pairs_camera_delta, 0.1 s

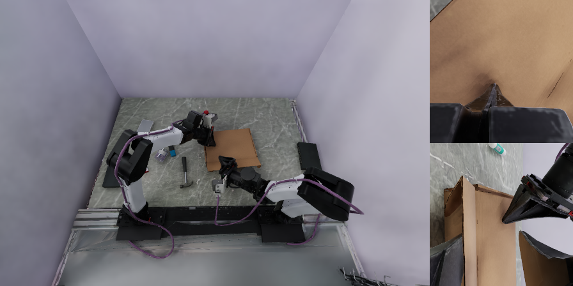R 24 96 822, -80 -34 49, -1 -81 -59, 56. L -4 2 905, 69 10 71, 67 28 -69, 0. Camera 855, 2 -52 -86

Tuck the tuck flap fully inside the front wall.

R: position x=-3 y=+2 z=+1 rotation rx=-0.6 ry=-0.9 rz=-2.5 grip=-1 | L: position x=-2 y=+4 z=+2 rotation rx=-0.8 ry=-1.4 rz=+0.2
